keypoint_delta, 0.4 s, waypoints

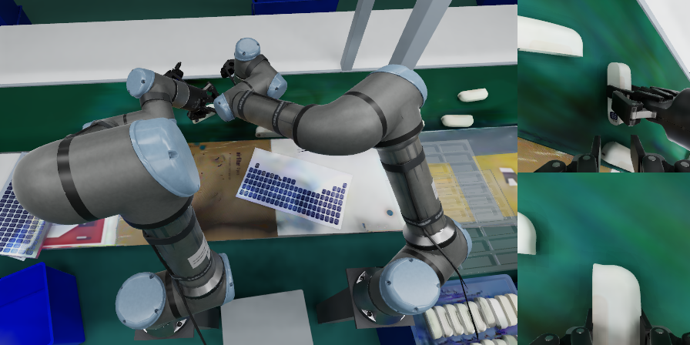R -71 927 778, -10 99 12, 79 1 61, 39. L -152 806 684, 50 77 40, 60 -64 47, 30. Camera 949, -1 88 47, 100 1 0

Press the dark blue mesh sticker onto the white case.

R499513499528499520476499480 L499500499503497503498503499
